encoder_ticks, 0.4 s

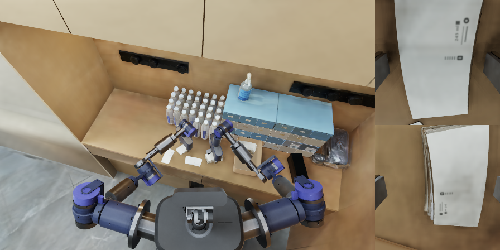R joints 139 -84 -116 -73 28 113 -60, 459 -134 67, 0 0 -100, 98 20 0, 88. L joints 33 105 -54 -37 -23 90 6, 558 66 19, 0 0 -100, -82 -57 0, 77. Camera -180 23 1462, 54 1 -84, -1 -100 -2
3626,1094,724,1219,2361,3338,1364,88,2426,3247,1429,1630,1787,3077,2118,77

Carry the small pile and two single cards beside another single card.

3626,1094,724,1219,2361,3338,1364,88,2421,3234,1479,1637,1738,3058,2104,71
